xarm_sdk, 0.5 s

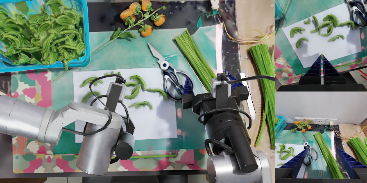R 341 -217 99, 80 12 -59, 14 -99 -1, 103. L 225 36 56, 16 -5 -99, -26 -97 1, 8. Camera 252 -32 1020, 5 0 -100, 0 -100 0
right.set_servo_cartesian([341.2, -217.4, 99.2, -178.6, -54.0, 7.0])
right.set_gripper_position(850)
left.set_servo_cartesian([224.9, 35.6, 55.9, 179.6, -9.8, -14.9])
left.set_gripper_position(69)

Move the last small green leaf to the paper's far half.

left.set_servo_cartesian([260.8, 42.8, 56.2, 180.1, -10.2, -34.7])
left.set_gripper_position(0)
